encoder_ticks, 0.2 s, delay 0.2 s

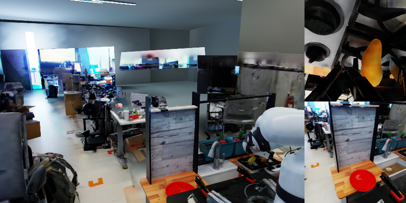R joints -32 101 -28 -33 11 158 37, 604 -589 51, 20 -49 -85, 92 39 0, 54. Camera -351 598 763, 93 -30 -22, -31 -95 0
1682,3192,1735,1676,2178,3843,2464,54

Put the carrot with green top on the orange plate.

1681,3183,1741,1665,2175,3843,2464,54
